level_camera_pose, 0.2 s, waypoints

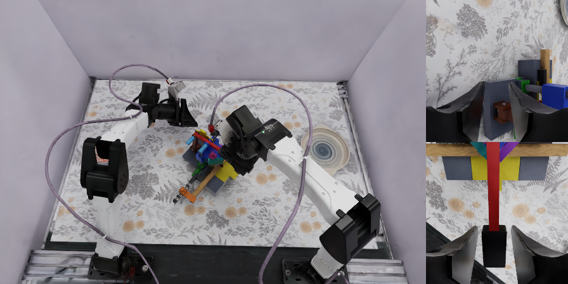R 84 740 301, -27 94 20, 62 1 78, 42. L -81 822 506, 81 51 29, 58 -65 -49, 32. Camera 909, 0 89 46, 100 0 0
R521685325473594520562501578042 L480705376581551529558435451032

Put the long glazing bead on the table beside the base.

R520683326471593522562500579042 L480705376581551529559435452033
